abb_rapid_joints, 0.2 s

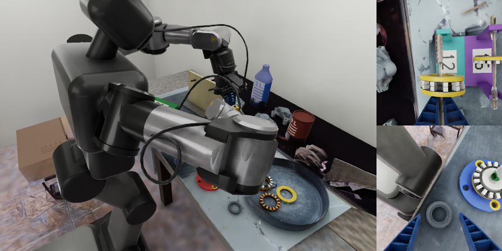R joints -66 -86 74 -129 66 -55 17, 192 -125 43, -29 50 -82, 87 50 0, 54. L joints -102 29 -68 -66 -82 -73 -52, 463 -82 144, 13 -35 -93, -98 9 -17, 5. Camera -111 -650 659, 42 67 -62, 84 -54 0
T_ROB_R: MoveAbsJ [-65.6,-86.0,74.4,-129.4,65.8,-54.7,16.5], vmax, fine, tool0;
T_ROB_R: g_MoveTo 54.4;
T_ROB_L: MoveAbsJ [-101.5,29.4,-68.1,-65.8,-82.4,-72.9,-52.3], vmax, fine, tool0;
T_ROB_L: g_MoveTo 5.0;

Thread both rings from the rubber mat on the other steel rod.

T_ROB_R: g_MoveTo 54.0;
T_ROB_L: MoveAbsJ [-101.5,29.5,-68.4,-65.9,-82.1,-72.6,-52.2], vmax, fine, tool0;
T_ROB_L: g_MoveTo 0.0;
